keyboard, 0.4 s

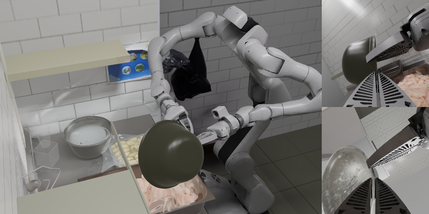R 112 939 1173, 33 -6 -94, 81 -50 32, 9. L 135 986 1178, -77 -4 -63, -58 46 67, 4. Camera 1345, 0 56 83, 100 0 0

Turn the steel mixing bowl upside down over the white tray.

R> a12 r6 w26 k13 e5 l6 x9 L> a7 r9 w14 k13 e5 l6 x3
